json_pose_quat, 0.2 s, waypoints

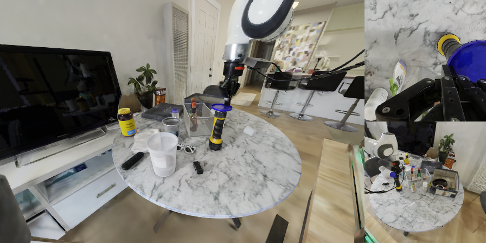R 483 71 230, -2 1 -100, 1 100 1, 3. Camera 227 547 391, 69 -57 -45, -64 -77 0
{"arm": {"position": [0.483, 0.071, 0.230], "rotation": [0.008, -0.004, -1.000, -0.004], "gripper": 0.003}}

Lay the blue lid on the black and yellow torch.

{"arm": {"position": [0.486, 0.069, 0.222], "rotation": [0.002, -0.002, -1.000, 0.001], "gripper": 0.000}}
